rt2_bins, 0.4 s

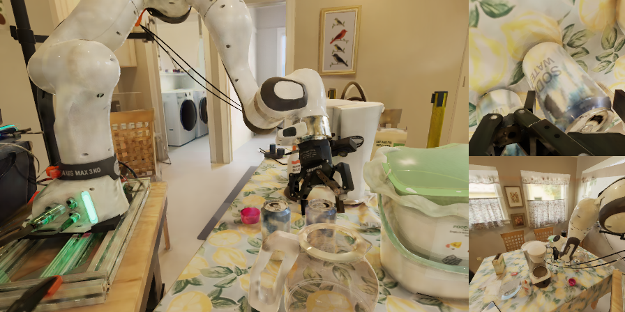R 514 -129 93, -6 -50 -86, 60 -71 37, 82. Camera 260 -633 383, 12 96 -27, 99 -14 -4

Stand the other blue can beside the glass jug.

0 128 128 128 128 128 128 8
